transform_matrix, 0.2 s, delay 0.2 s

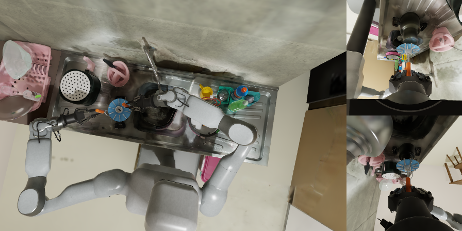R 364 285 313, -22 85 -47, -97 -24 0, 18. L 302 424 310, 46 -80 -38, 87 50 0, 18. Camera 263 3 1490, 8 2 -100, 20 -98 0
right matrix: 0.112 -0.970 -0.218 0.364 -0.458 -0.245 0.854 0.285 -0.882 0.004 -0.472 0.313; gripper: 0.018
left matrix: -0.192 0.868 0.459 0.302 0.334 0.497 -0.801 0.424 -0.923 0.000 -0.385 0.310; gripper: 0.018

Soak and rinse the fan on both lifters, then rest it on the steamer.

right matrix: 0.110 -0.965 -0.239 0.352 -0.450 -0.262 0.854 0.316 -0.886 0.013 -0.463 0.310; gripper: 0.000
left matrix: -0.208 0.859 0.468 0.290 0.329 0.512 -0.794 0.455 -0.921 -0.011 -0.389 0.306; gripper: 0.004
